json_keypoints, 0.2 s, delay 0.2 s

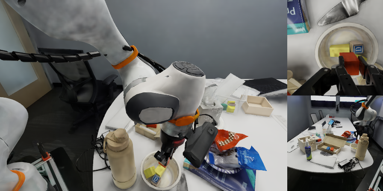R 370 -174 137, -1 8 -100, -100 -8 0, 29. Camera 113 -340 587, 58 62 -53, 72 -70 -3
{"arm": {"points": [371.1, -184.1, 256.7, 394.2, -172.3, 137.0, 345.3, -176.1, 137.2]}}

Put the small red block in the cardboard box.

{"arm": {"points": [373.8, -187.4, 256.0, 382.1, -176.3, 136.4, 362.2, -177.9, 136.5]}}
